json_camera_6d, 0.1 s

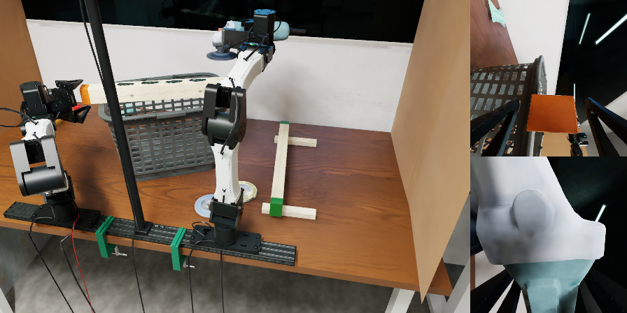R 32 -396 1240, -27 -52 81, 2 -85 -53, 62. L -494 -200 1267, 47 -48 74, -1 -84 -54, 89. Camera 853, 1 -83 -56
{"right": {"position": [0.032, -0.396, 1.240], "rotation": [-0.963, 0.128, -0.238, 0.019, -0.847, -0.532], "gripper": 0.062}, "left": {"position": [-0.494, -0.200, 1.267], "rotation": [-0.881, -0.246, 0.404, -0.011, -0.843, -0.538], "gripper": 0.089}}

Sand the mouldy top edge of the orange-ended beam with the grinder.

{"right": {"position": [0.032, -0.396, 1.240], "rotation": [-0.962, 0.129, -0.239, 0.019, -0.847, -0.532], "gripper": 0.021}, "left": {"position": [-0.488, -0.199, 1.264], "rotation": [-0.866, -0.265, 0.424, -0.010, -0.838, -0.545], "gripper": 0.086}}
